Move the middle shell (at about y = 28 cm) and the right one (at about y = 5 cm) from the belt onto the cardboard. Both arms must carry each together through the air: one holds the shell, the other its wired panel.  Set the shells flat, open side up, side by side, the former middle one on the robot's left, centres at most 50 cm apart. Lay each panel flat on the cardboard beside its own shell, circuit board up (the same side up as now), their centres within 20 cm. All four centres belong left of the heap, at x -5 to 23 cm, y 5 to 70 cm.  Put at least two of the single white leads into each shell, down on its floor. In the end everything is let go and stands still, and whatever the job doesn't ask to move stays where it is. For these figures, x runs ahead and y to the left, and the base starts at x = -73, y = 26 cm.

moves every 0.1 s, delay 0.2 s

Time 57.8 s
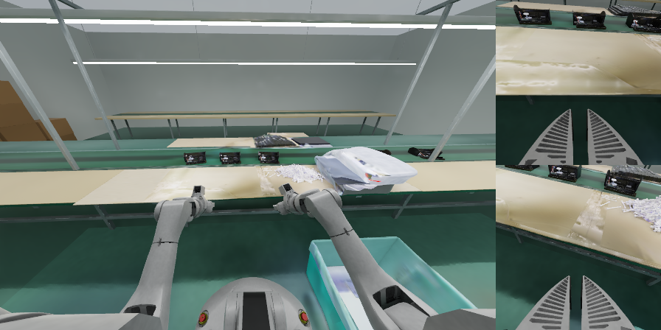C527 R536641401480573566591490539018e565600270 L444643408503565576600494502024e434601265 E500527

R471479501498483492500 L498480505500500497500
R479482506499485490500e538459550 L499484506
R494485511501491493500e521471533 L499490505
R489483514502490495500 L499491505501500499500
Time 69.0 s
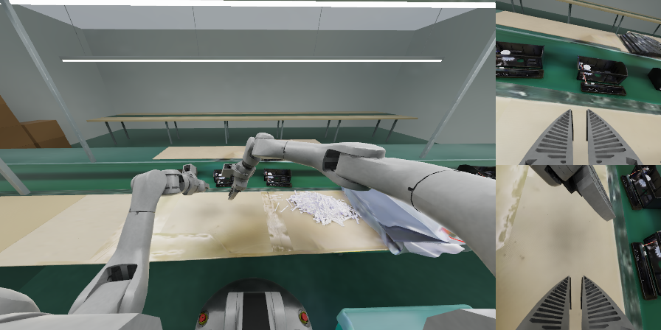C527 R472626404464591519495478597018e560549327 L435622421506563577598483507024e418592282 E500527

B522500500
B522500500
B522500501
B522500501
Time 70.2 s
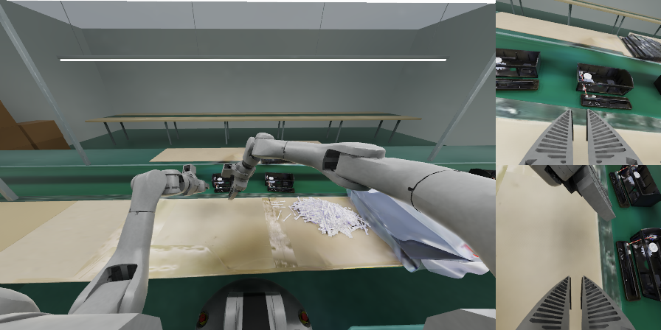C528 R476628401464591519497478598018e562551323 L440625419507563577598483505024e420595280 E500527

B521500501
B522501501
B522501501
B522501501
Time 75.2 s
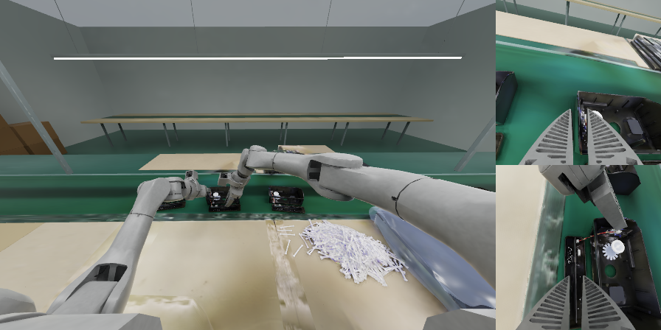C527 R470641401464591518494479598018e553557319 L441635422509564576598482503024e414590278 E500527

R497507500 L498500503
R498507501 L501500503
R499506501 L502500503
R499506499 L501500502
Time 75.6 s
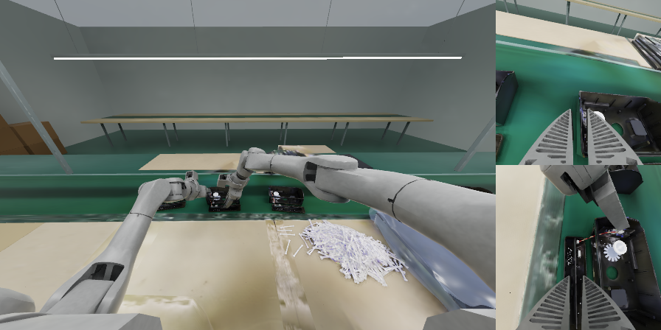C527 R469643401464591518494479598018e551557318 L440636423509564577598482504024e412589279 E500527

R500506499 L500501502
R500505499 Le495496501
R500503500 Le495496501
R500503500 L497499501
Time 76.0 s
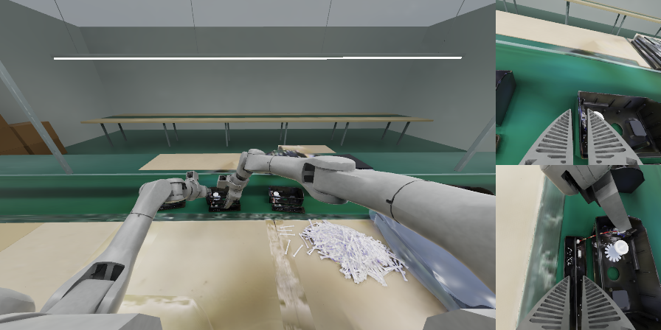C527 R469644401464591518494479598018e550558318 L441637423509564577598482503024e412589279 E500527

R500502500
R501502499
hold
R502502501
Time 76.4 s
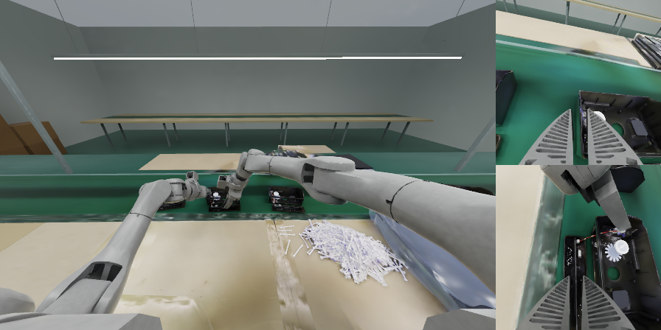C527 R469645401464591518494479598018e549558318 L440637423509564577598482503024e411588279 E500527

R502501501
hold
hold
hold
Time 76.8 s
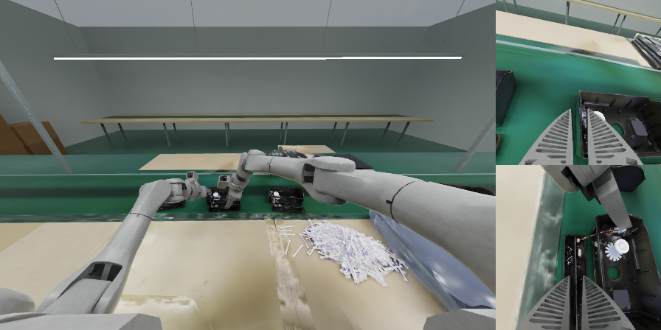C527 R469645401464592518494479598018e550558318 L440637423509564577598482503024e411588279 E500527

hold
R500501500500500500483 L500500500500501500476
R500501500500499500483 L500500500500501500476
L500500500500500500494
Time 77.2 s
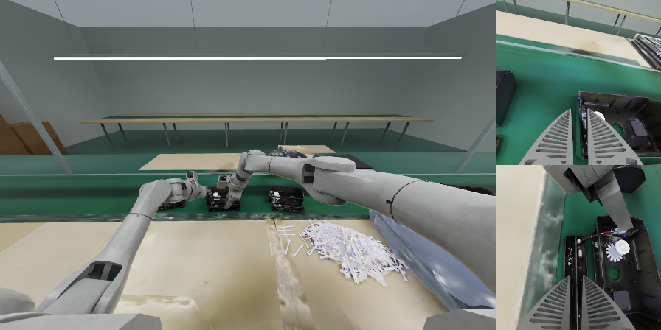C527 R469645401464591518494479598012e550558318 L440637424509563577598482503016e411588279 E500527

L501500500500500500495
L501500500500500500495
L501500500500500500495
hold
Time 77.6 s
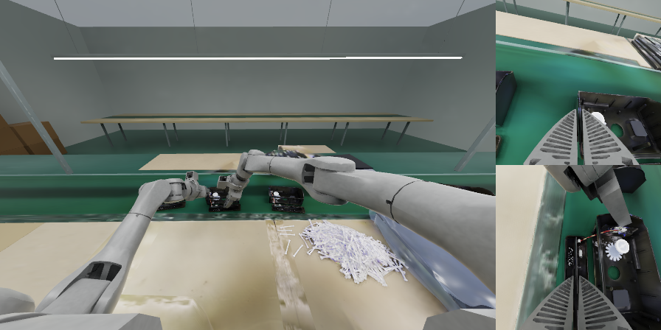C527 R469645401463591517494479598005e550558318 L440637424509563577598482503006e411587279 E500527

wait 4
R500489500 L500490500
R500479500 L500479500
R499472498 L499473498
R497471495 L498474495
R495478489499501500496 L497481490e490495496
R494484486 L496487486e486495491
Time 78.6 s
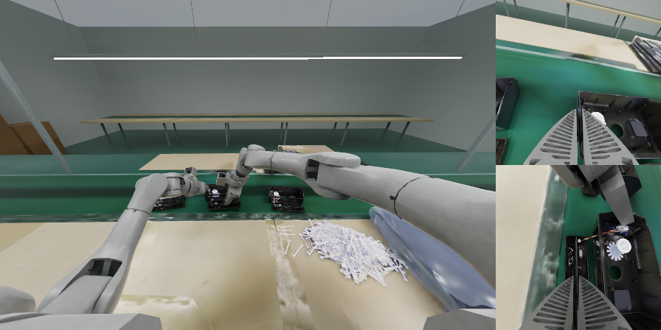C527 R469638400464592518493478597005e553556319 L440629423509564577598482503006e411587279 E500527

R490490477498501501496 L487495477
R487494470497501501496 L484499470500501501495
R489498471497501501496 L489505470
R489500469497501500496 L490506469
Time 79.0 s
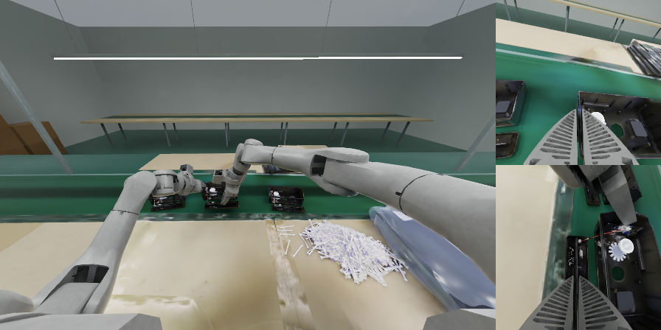C527 R466633393464592517494480598005e556554321 L438623416509563577598482503006e407586274 E500527

R488501466497501500496 L489505466e478492467
R486500464497500501496 L487506464e474487464
R486501464497501501496 L481505465
R487501463497501500496 L484505464499501501495
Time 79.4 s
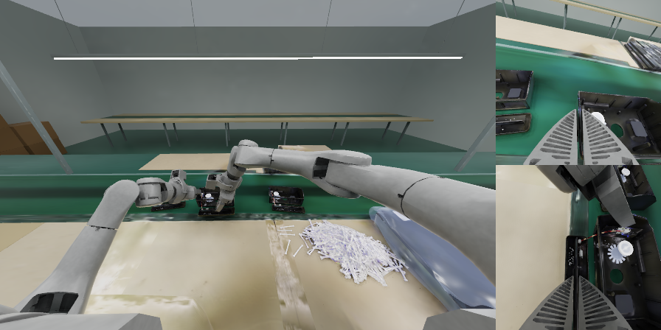C527 R461633381465592514494483598005e557556320 L434624404511563577598481501006e401586263 E500527

R486501462497500500496 L489506464
R485500462497500500496 L489507464e484485461
R485501461496501500496 L489507463e485482460
R485501462496501500496 L487506464
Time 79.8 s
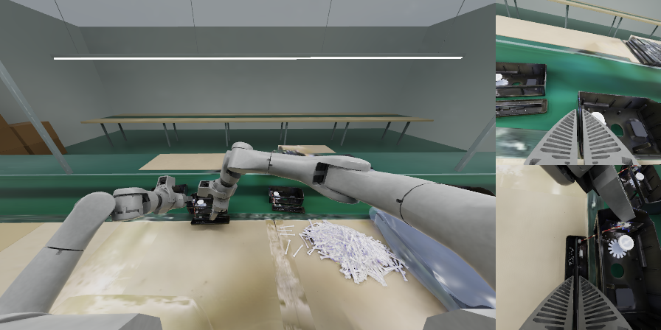C527 R457633368465593512496486599005e557559319 L428624391511563577598482501006e396583248 E500527

R485501462497500501496 L489506464499501500495
R485501461497500501496 L490506463
R485501460496500500496 L488506464
R486502462496500500496 L489508466499501500495e499484462
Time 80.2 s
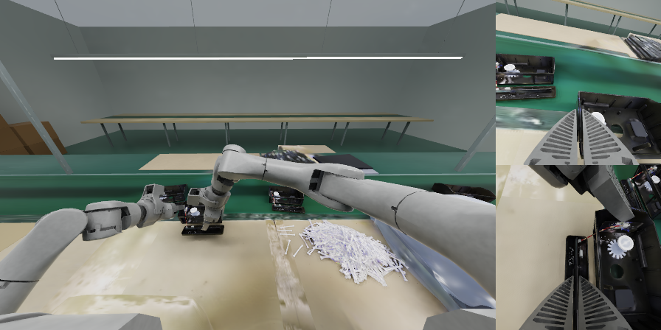C527 R452634354465593509497489599005e553563316 L423624377511563577598482500006e392578233 E500527

R488501470 L490508470e499484466
R491500479 L491508476
R493504484499500500496 L494510483
R495507488 L495511488
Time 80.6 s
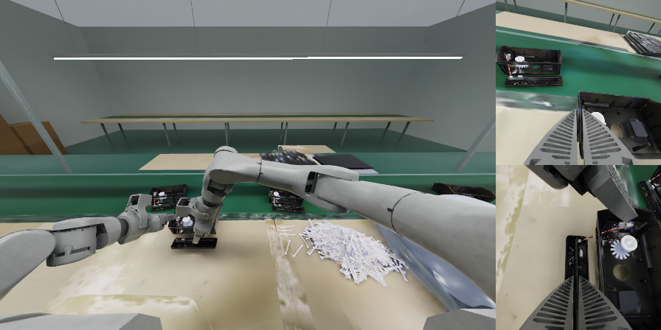C527 R447635341464593506498493600005e550563316 L419626365512564576598482499006e392573220 E500527

R498507491e500494503 L497507492
R499507493e502491505 L498506496
R497502503 L498506499
R498504501 L498507500
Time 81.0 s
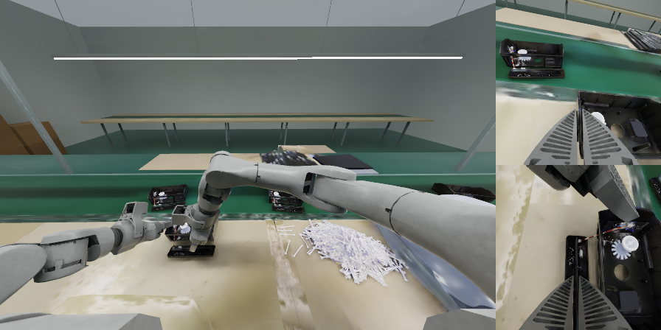C527 R445638336465594504497494600005e549563315 L418630360512564576598482499006e393572215 E500527

R498504499 L498507500
R498504499e503488506 L498506500
R498505499e503485508 L498506500
R497498505 L498504500
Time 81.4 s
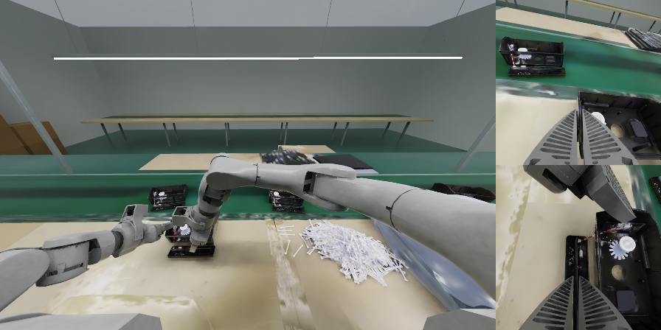C527 R445641336465594504497494600005e550562316 L417632360512564576598482499006e393572214 E500527

R498499503 L498503501
R498501500 L499504500
Re501489505 L499503500
R498499500e501489505
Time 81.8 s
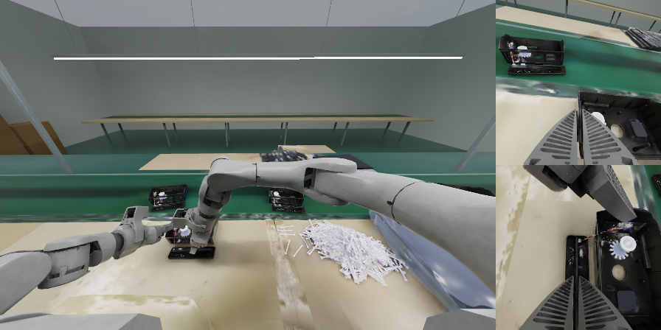C527 R445642336465594505497494600005e551559318 L417634360512564576598482499006e393572213 E500527

R498497501
R498498500
R498498500
R498498500
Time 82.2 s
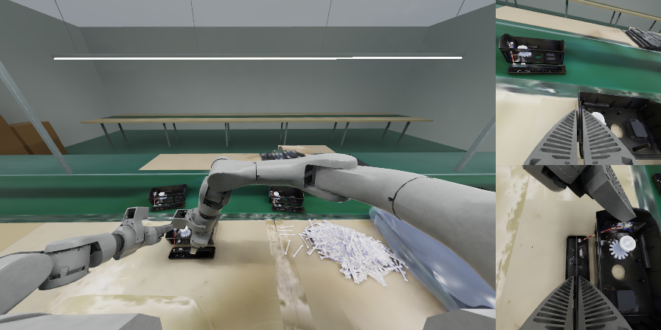C527 R445643336465594505498494600004e551556319 L417634360512564576598482499006e393572213 E500527

R498498500
hold
hold
hold
hold
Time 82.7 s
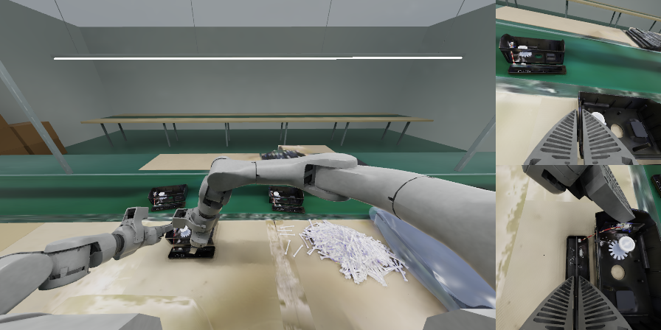C527 R445642336465593505498494600004e551556319 L417634360512564576598482499006e393572213 E500527

hold
R500500500500500500514 L500500500500501500515
R500500500500500500510 L500500500500501500515
R500500500500500500508 L499500500500500501513
L498500500
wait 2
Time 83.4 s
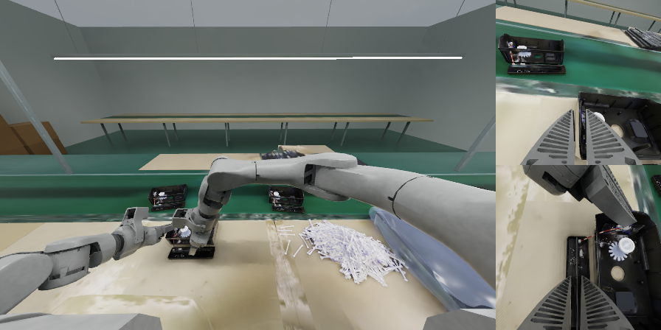C527 R445642336465593505498494600013e551556319 L417634360512564576598483499019e393571214 E500527

hold
R505490499 L500490504
R509479499 L500480509
R518470502 L504471514
R522466503e518470512 L505466517
R524474506e521468512 L509472518
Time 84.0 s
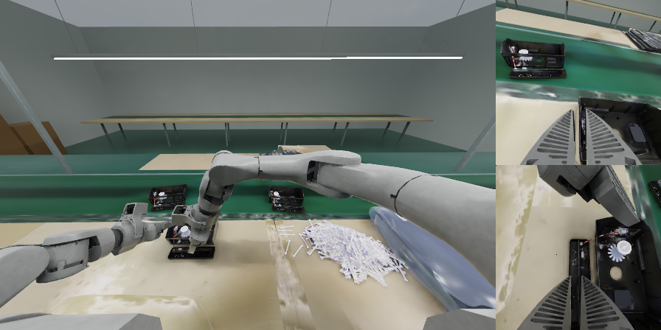C527 R446636335464593504497495600013e553554320 L417629362512564576598483499019e392572216 E500527

R522481514 L513481517
R527491517502501499500 L523492517499502500500e490495528
R532498517501502499500 L529497520498502500500e489493534
R530501518e530480503 L525496520
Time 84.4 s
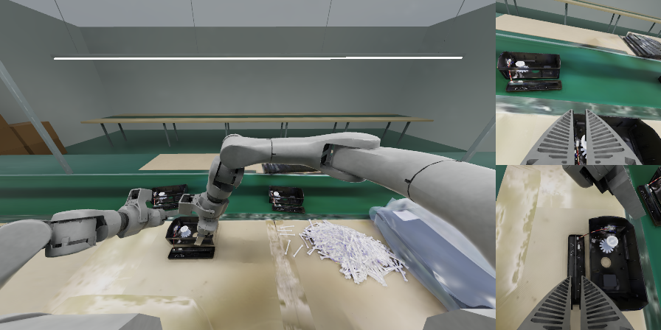C527 R454627336464593505497494600013e561545324 L421621368512564576598483499019e390573225 E500527

R530501518502501500500e532477502 L525494522500501500500
R529496521 L529496522499502500500
R532498521502501500500 L530495524
R523500514 L518492518500500500500
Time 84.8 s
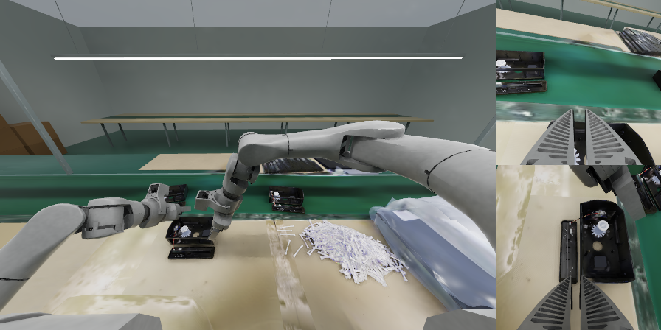C527 R466627342465593506499493600013e572539324 L433623374514567573598483497019e388572237 E500527

R523501514501501500500 L519492518500501500500e500497528
R528502516501501500500 L526497520499501500500
R533501519502502500500e529489493 L530495523499501500500
R523500514e520490495 L519492519
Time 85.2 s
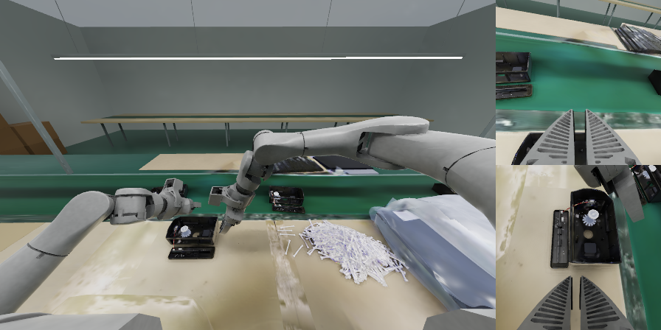C527 R476627348465593508499491600013e581536323 L443623380515569571599483496019e388573249 E500527

R522498515 L520492519
R528500517501501500500 L528497518499501499500e506497533
R534501519 L533495521499501499500e508494539
R524500514502501500500 L518491519
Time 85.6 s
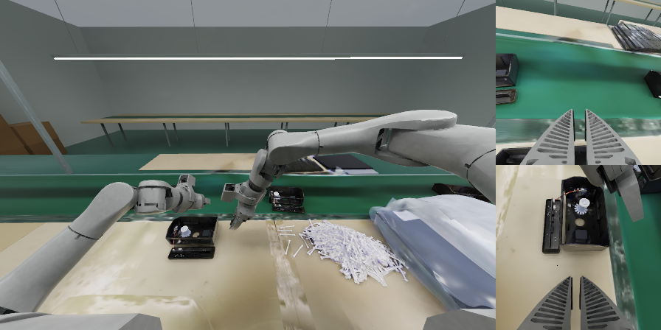C527 R485627353465593510501490599013e590533321 L453624386516570570598483495019e391574261 E500527

R524500514 L520492518500501500500
R529502516502501500500 L529498517
R534501519 L535496519498502500500e515496537
R523500513 L523495514e506490527
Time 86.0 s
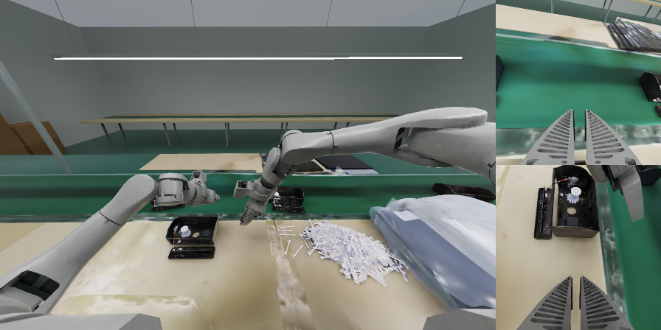C527 R496627359465593512502488599013e598532317 L463624392516571568598484494019e394573273 E500527

R524500514501501500500e514504491 L519491518
R530501517501502499500e517505488 L526497517499500500500
R535503517501502500500 L531495520499501499500
R523503512 L513485522e505479525
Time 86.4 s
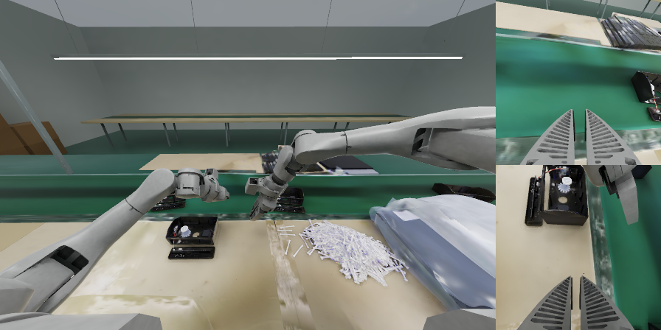C527 R506627365466593514502486599013e605532313 L475626396518574565598484492019e398570284 E500527

R525502512 L521493516500500500500e509480526
R530501516501501499500 L527495517499501500500
R536501520502502499500 L532491521499501500500
R524500514 L523494513e513482523
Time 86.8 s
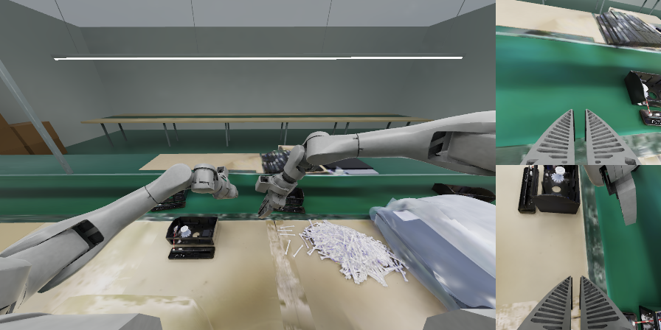C527 R516628369465593514503486599013e610532309 L484626402518575564598484491019e401562296 E500527

R525501514 L521489517
R530502516501501500500 L529495516499501499500
R536501519 L536497515
R525501513 L526497510
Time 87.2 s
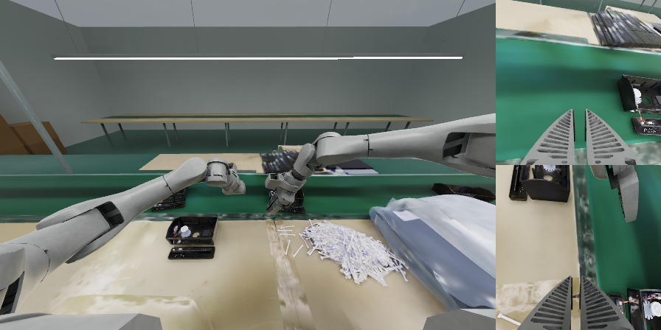C527 R527628375466593516504484599013e614532305 L494625408518576563598484491019e408557305 E500527

R525501513502502500500e508507491 L526499509498502500500e520487518
R530502515e509508489 L529500512498502501500e526482522
R536505516 L535493517499501500500
R525504511 L526493511
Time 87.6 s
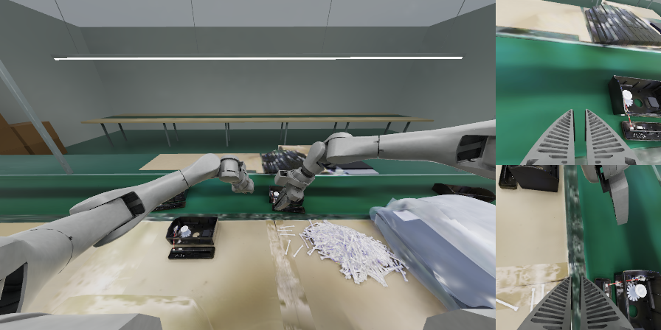C527 R537627381466592519506482598013e618533301 L504627411519578560598484489019e417554312 E500527

R525504511501501499500 L527497509499502499500
R531505513 L531501511498502500500e529483515
R535505515501502500500 L534500512498502500500e535480516
R525505510 L525493511
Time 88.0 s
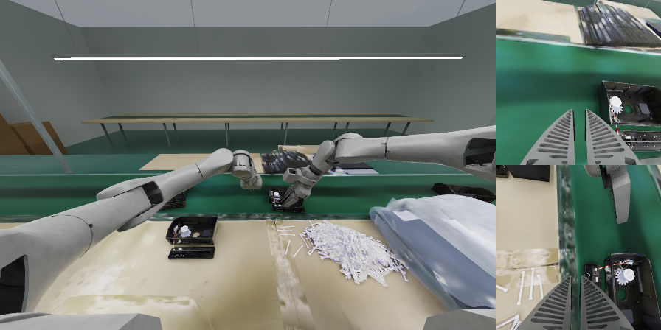C527 R547627387466592520506481598013e620534299 L515627416520579558598483488019e427550318 E500527

R522505507 L521494509499501500500
R520505506 L520499507
R520505506500501499500 L520499505
R517505504 L516499503
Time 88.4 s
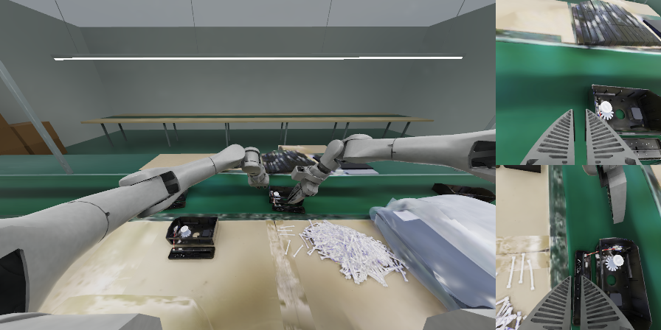C527 R556628392466591522508479598013e621535297 L524626420521580557598483488019e438545322 E500527

R514505503 L512499503499501500500e514486504
R512505502 L510499503e513485504
R510505501 L508494506
R508505501e501507498 L507496504
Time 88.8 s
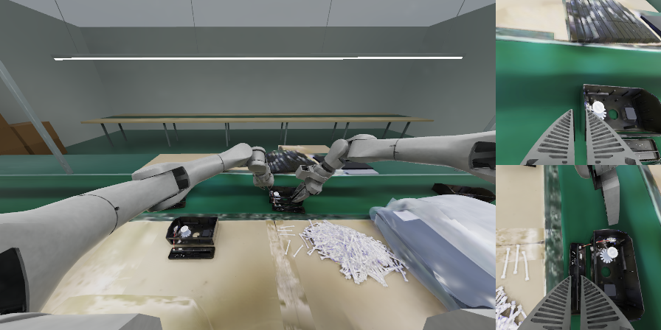C527 R562628395466591523509479597013e621536297 L530627421521581555598483487019e444542324 E500527

R507505501e501507498 L507499502
R508507499 L506499502
R508505499500501499500 L506499501499501500500
R507503501 L505499502e508489502
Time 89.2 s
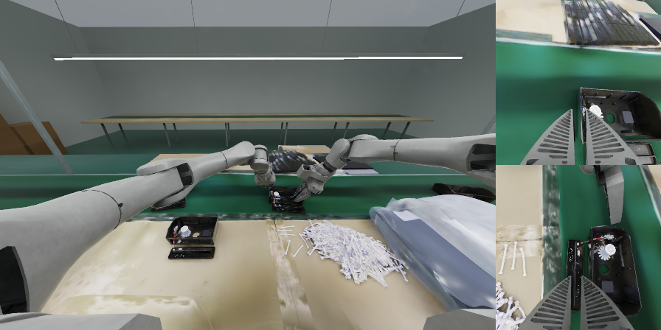C527 R564628396466591523509479597013e621537297 L532626423522580555598483487019e447539325 E500527

R505503501 L504499500
R505503501 L502495502
R503503500 L501497501
R503503500
